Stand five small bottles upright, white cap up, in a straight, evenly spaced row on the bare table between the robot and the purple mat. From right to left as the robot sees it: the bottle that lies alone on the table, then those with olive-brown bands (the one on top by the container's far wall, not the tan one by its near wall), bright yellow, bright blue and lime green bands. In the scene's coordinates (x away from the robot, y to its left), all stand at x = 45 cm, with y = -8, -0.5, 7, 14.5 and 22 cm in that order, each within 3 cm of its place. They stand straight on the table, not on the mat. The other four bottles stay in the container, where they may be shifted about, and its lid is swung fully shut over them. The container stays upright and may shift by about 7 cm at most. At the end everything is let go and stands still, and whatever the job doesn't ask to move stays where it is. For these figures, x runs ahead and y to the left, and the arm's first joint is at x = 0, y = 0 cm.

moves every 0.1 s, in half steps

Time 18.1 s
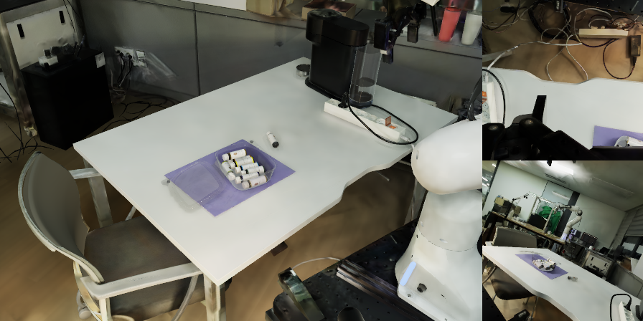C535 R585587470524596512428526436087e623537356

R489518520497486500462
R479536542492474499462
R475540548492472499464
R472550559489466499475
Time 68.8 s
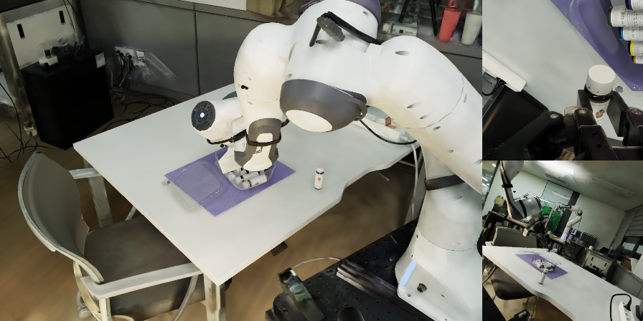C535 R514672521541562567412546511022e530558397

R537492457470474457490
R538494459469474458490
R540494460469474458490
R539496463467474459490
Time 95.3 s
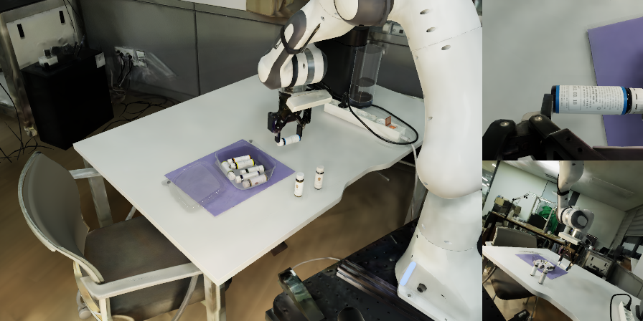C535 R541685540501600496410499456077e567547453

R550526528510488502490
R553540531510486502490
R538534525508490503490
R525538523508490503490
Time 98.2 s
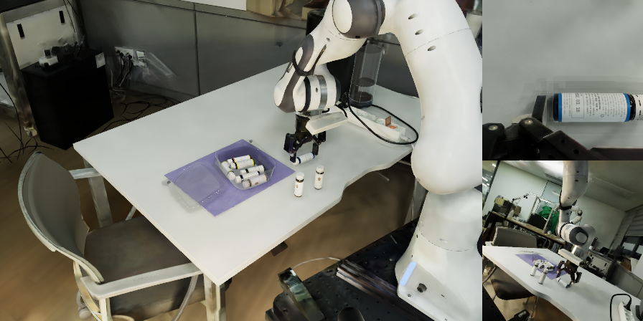C535 R554705541501600494413498451088e570557463

R485428505509514498500
R480414504513530497500
R472414495518542493500
R463420482519548491500
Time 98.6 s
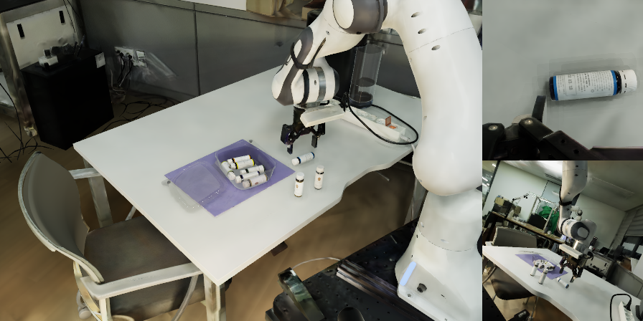C535 R552699543502600498408501461088e570554460

R455430476520550493500
R452436475524550495500
R453442480526552496500
R455444481527552498500
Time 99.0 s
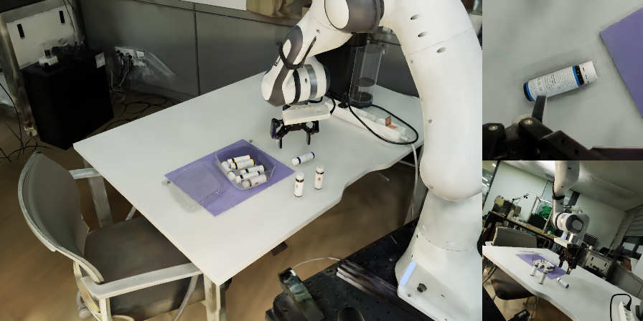C535 R544692540507600505401507489088e562549452

R453446482528552499500
R449448484530552501500
R447450482528552502500
R445450482530550504500
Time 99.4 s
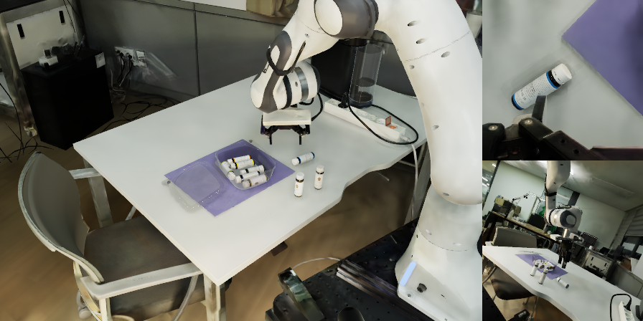C535 R537688538511599513402509517088e555547444

R446452483529550506500
R446454483529550506500
R444456485531550508500
R443460486531550508500
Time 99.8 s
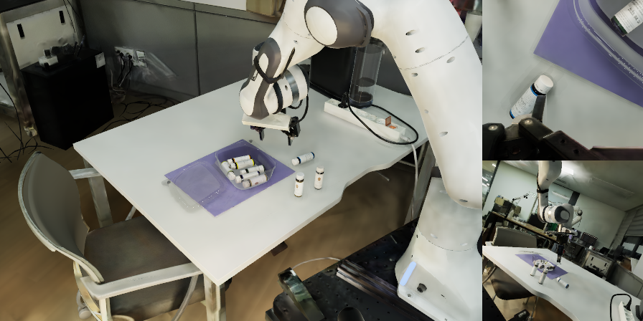C535 R529683535514597521410504543088e549547435

R441464487532550509500
R440470491533548511500
R438474493535548512500
R438476493533548514500
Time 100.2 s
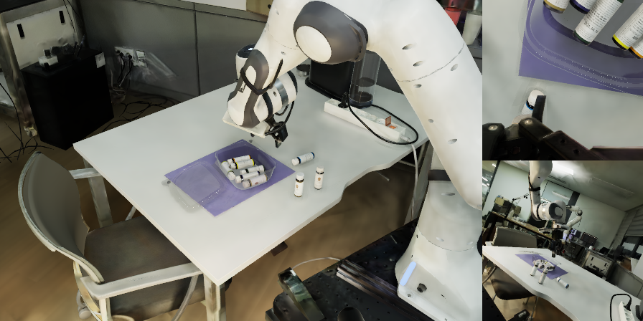C535 R522681532518595528421497562088e543548427

R437478494534548515500
R434478497534546515500
R431482499536546517500
R427484505536546517500
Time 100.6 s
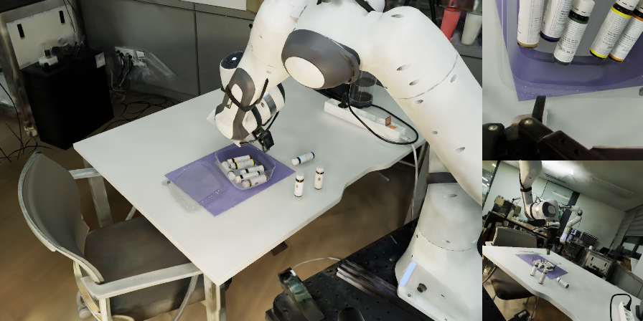C535 R514680528521591536442482580088e535553416

R443484510529532515500
R447490512527528513500e466542458
R452492512525526513500
R452492512525526513500
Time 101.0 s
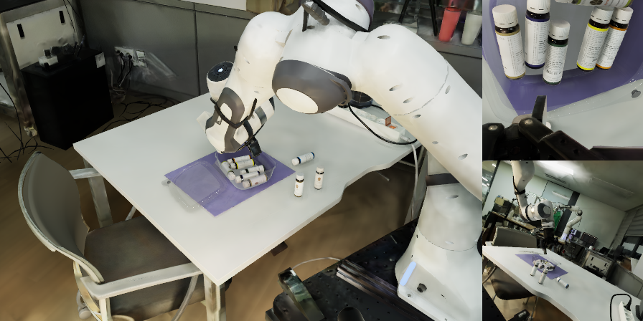C535 R509682527523588541457471586088e530560411

R458488513520518511500
R462492511516512510500
R468494512514508509500
R471496512514508509500
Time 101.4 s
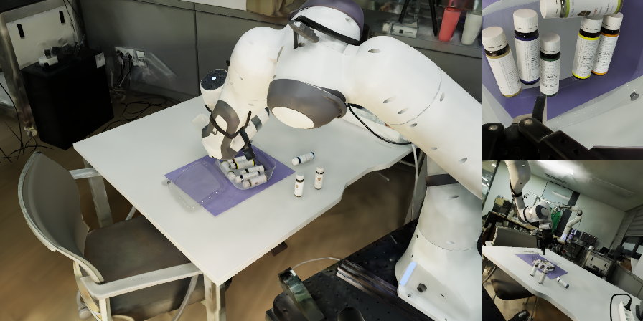C535 R507684527525586544464466587088e527564408

R471496512512508511500
R469498511512506511500
R469496511512504511500
R468492509511502509500
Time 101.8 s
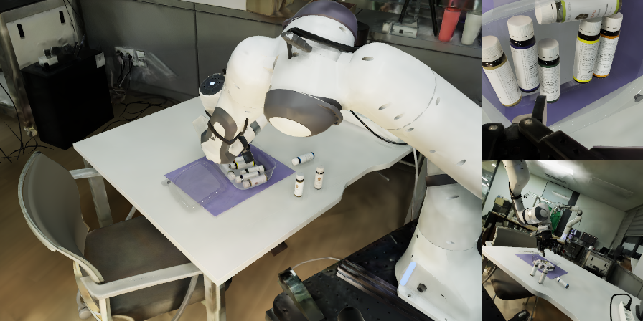C535 R507686528526585545469463588088e525567408

R470488508509500508500
R468484506508498509500
R468482506508498509500
R470480505508498509500
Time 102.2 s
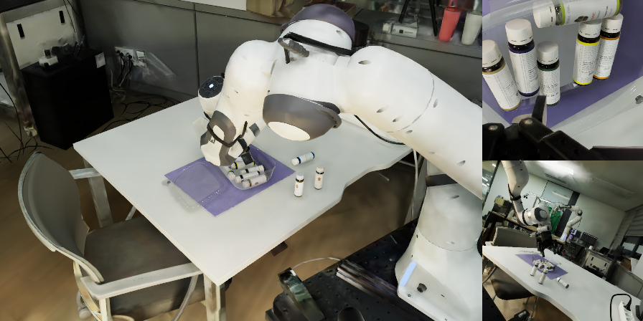C535 R507687528527585546469462587088e525568408

R470480505507498508500
R476482503505498506500
R484486503504498505500
R494492502
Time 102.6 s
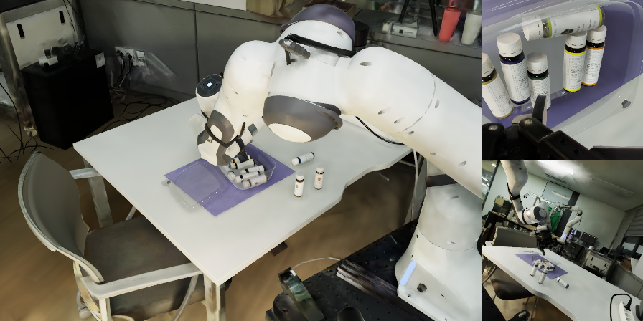C535 R503684529523584549470459586088e525568406

hold
R506500500
R504500499
R504502499
R506502498
R504502499
hold
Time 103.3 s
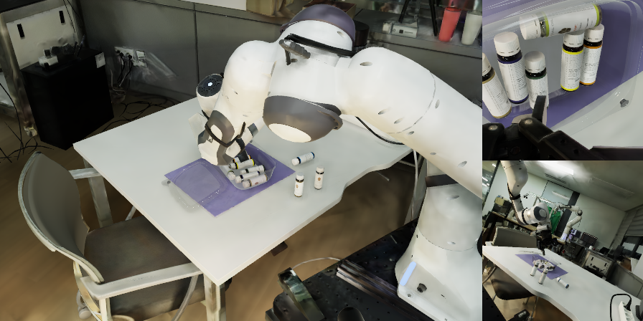C535 R503684529523584549470458586088e525568406

hold
hold
hold
R499506498500500500460
R500512500501500502460
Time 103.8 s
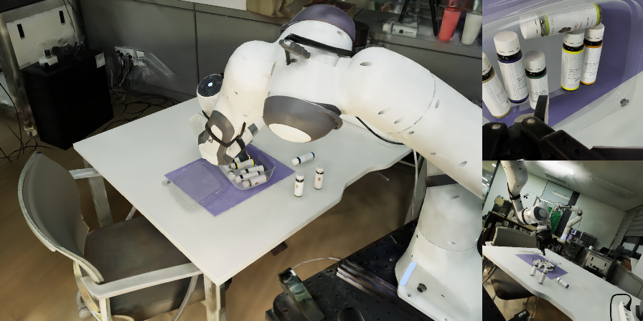C535 R503684529523584549470458586080e525568406

R498518501503500500460
R500522503504502502460
R498526504504502502469
R500528506504502502479
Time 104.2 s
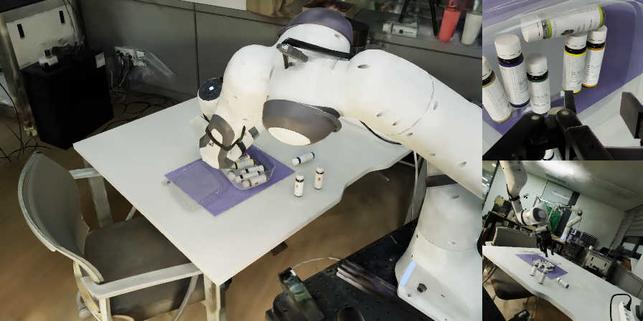C535 R503686529523583550470457585040e524570406

R498528507504502502489
R498528507
R497526508504504502500
R494526508505504503500
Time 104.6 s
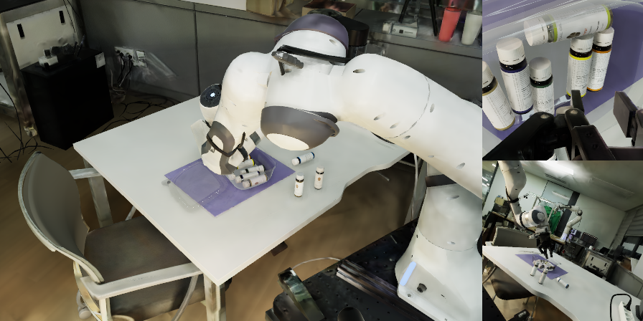C535 R504689529523583551471455585034e523572406

R492526509505504503500
R491528508505502503500
R491528511505502503500
R491528511504502502500
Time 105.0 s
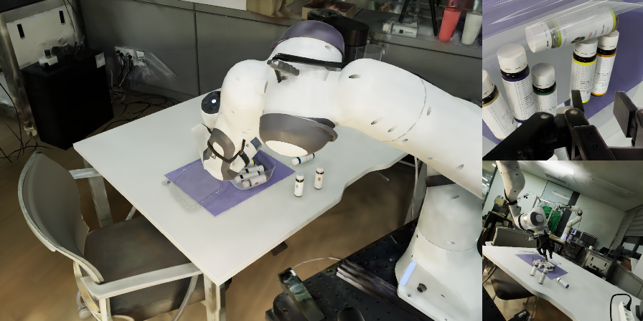C535 R505692530522582553472453584034e522575406

R489530512504504502500
R489528512
R488528513
R488530513
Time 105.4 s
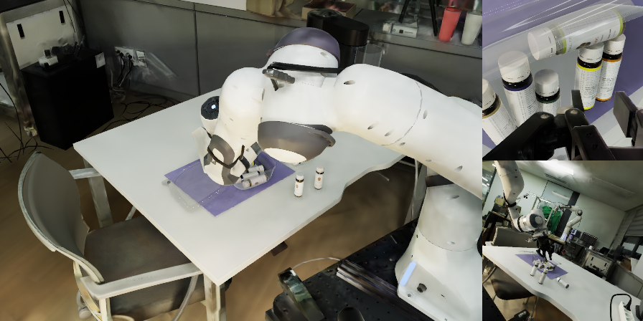C535 R505694530523581554473452583034e521578406

R486528512
R486528512
R488528510
R488526510
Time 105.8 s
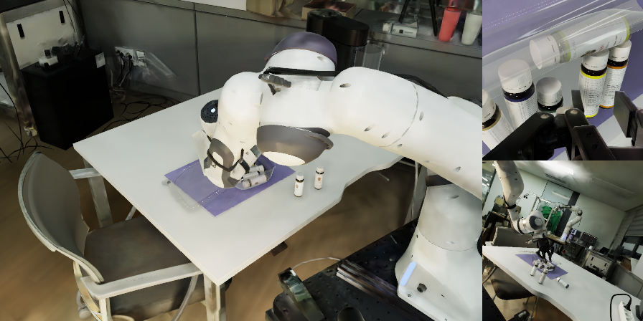C535 R505697531523581554473452583034e521580407

R488526510
R488528510
R488530510
R488534508
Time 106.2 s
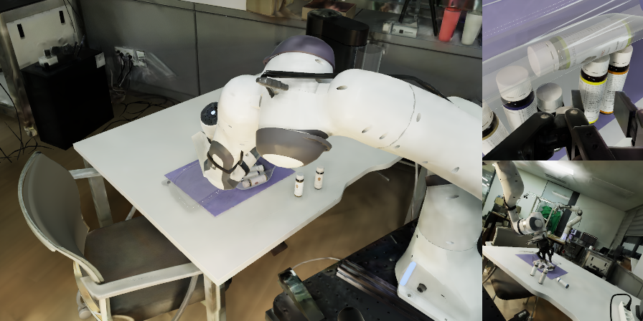C535 R504698532523581555473451583034e521581408

R490532506
R491530502
R493524501
R493520501
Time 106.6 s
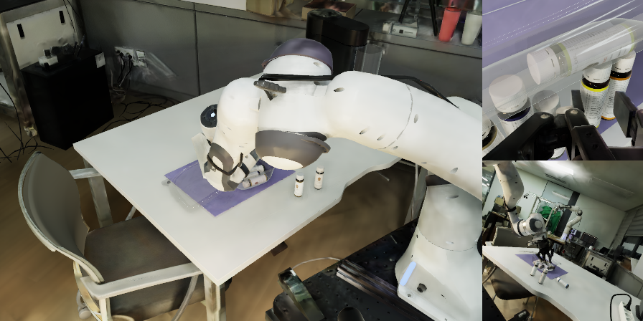C535 R504700532523580555473451583034e520583409

R492518499
R494516500
R496510501
R498506501
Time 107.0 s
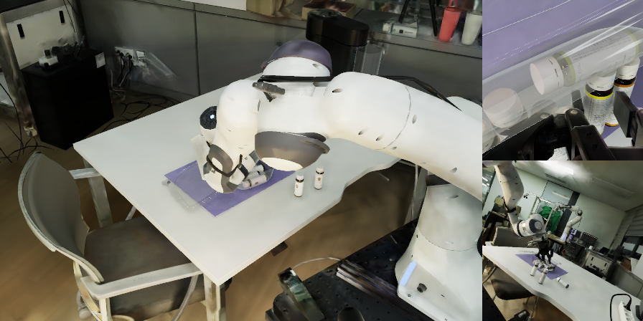C535 R503702532522581555474451583034e520584409

R498506501
R500506500
R500506500500500500466
R500506500500500500466
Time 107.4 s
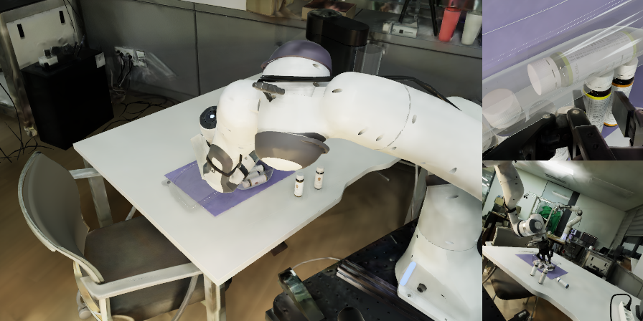C535 R503701533522581555474451583027e520584409

R500506500500500500469
R502508496499500498477
R502506496499500498477
R502506496499500498477
R502506496
R502506496
R502506496
R502506496
R502506496
R502506496
R502506496
R502506496
R502506496
R502506496
R502506496
R503506497
R502490496
R503474495
R503434492
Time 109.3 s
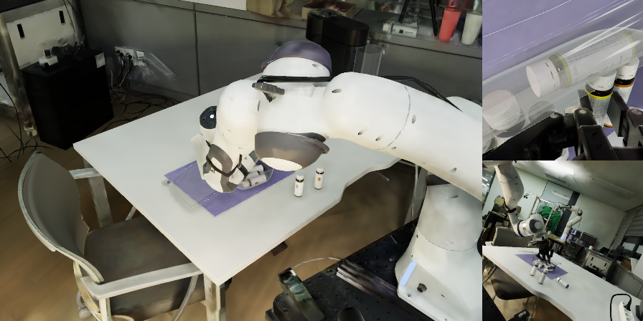C535 R503701533522581555474451583022e520584409

R505396488
R507380483496492490490
R512380474493484482490
R520404465486474472490
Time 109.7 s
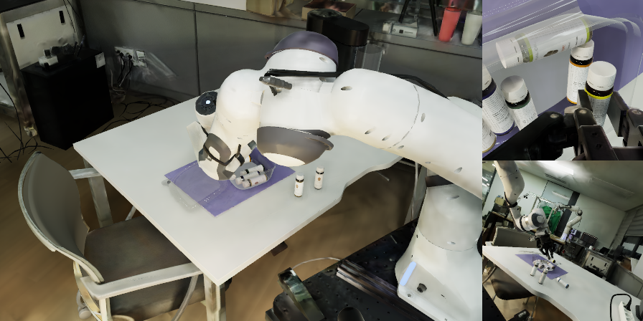C535 R501689534522579557469451581022e521578406

R528428462484468463490
R533444461482464458490
R534452463482462455490
R534454463482460455490
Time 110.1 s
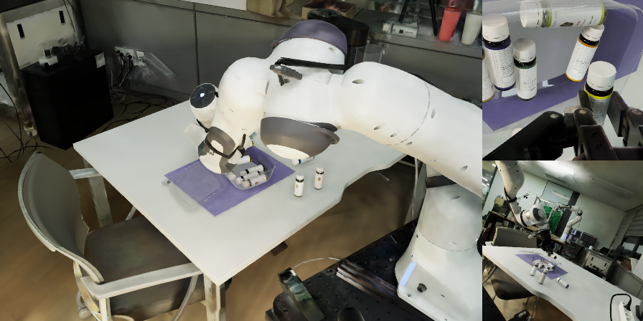C535 R502684531527579556451462578022e523574403

R533456461480460456490
R534456460480460456490
R536456459479462455490
R536458459478462456490
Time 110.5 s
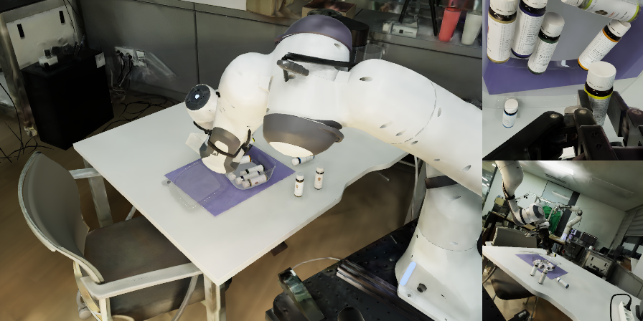C535 R504681528533576556428482567022e524571401

R534458457478462456490
R534460457478462456490
R537460457478462456490
R537462457475462456490
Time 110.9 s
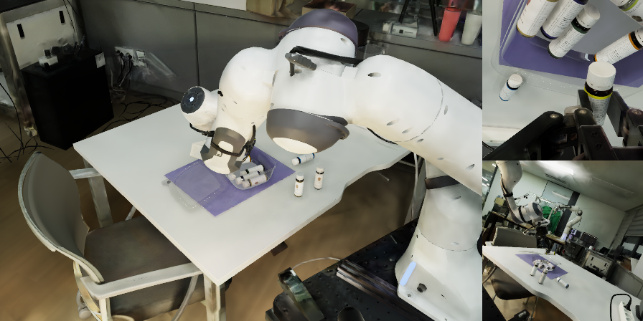C535 R506679524538574555416504553022e525568399

R537462457475462456490
R537464457475464456490
R537466457473464457490
R537468457473464457490
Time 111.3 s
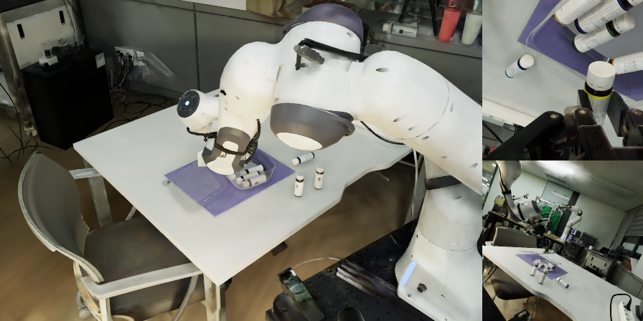C535 R508678520544571555411527536022e526565397

R536470456473464457490
R536472456470464457490
R534474454470464457490
R534474454470466457490
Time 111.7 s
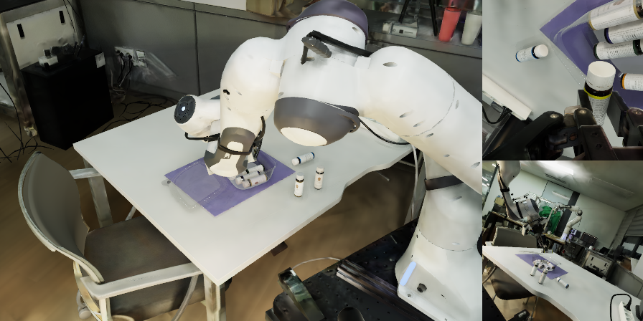C535 R510677516548568555414548517022e527563396

R534474454469466458490
R534474454468466457490
R536474456468466457490
R536476456468468457490
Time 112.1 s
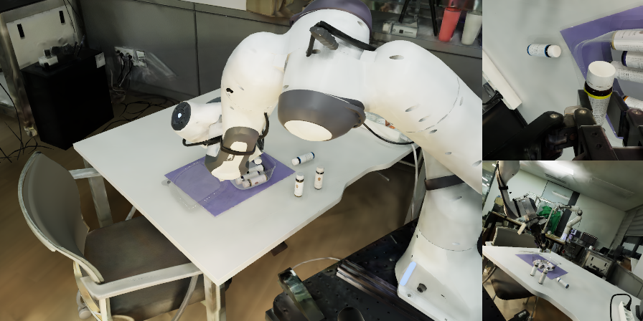C535 R512677511553565554424565496022e528561396

R536476459468468457490
R536478459468468457490
R535478461466468458490
R535478461466468458490e529454515
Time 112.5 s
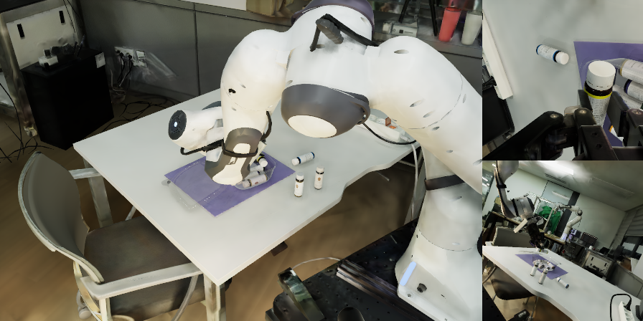C535 R514677507558562554441577475022e529560396

R535478464466470458490
R535480464465470459490
R535480467465472459490
R533480468465472459490
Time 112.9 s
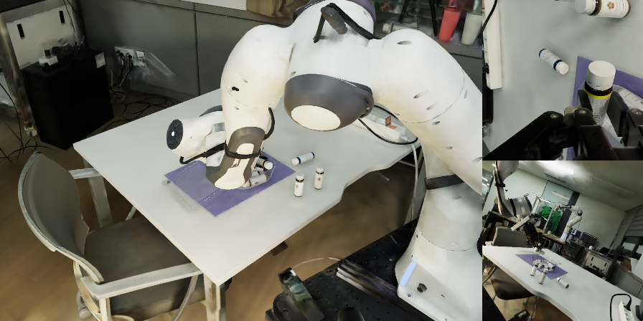C535 R517678502562559553459581458022e530558397

R533480468465472459490
R530480471465472459490
R530480474465472459490
R529482475463472458490
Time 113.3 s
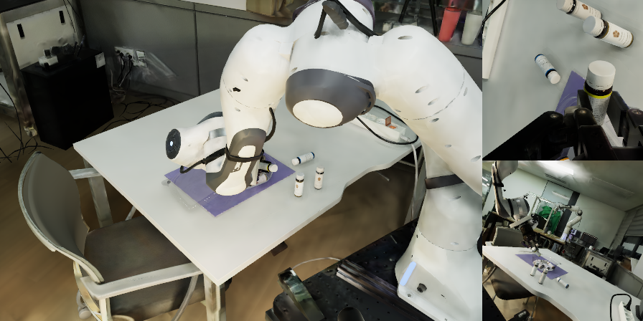C535 R520680497566555551484577438022e530558398

R527482476463472458490
R526484478465472459490
R524484482465472459490
R522486483465474459490
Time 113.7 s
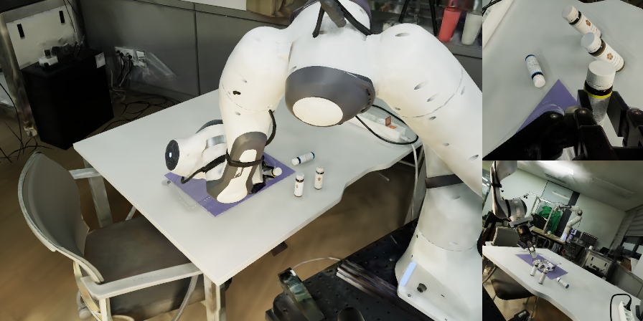C535 R522683493570552550506564424022e530558399

R522488486465474459490
R519490489465474459490
R519492491465474456490
R517496496465474456490e497508527
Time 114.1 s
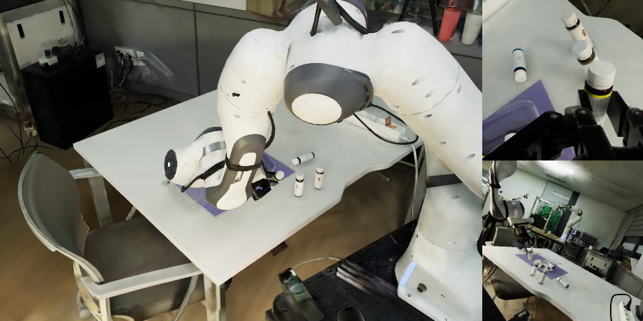C535 R524685488573549548526545415022e529559402

R516500500465474456490e492514528
R515504505465476456490
R514504509465476456490
R510506512466476458490
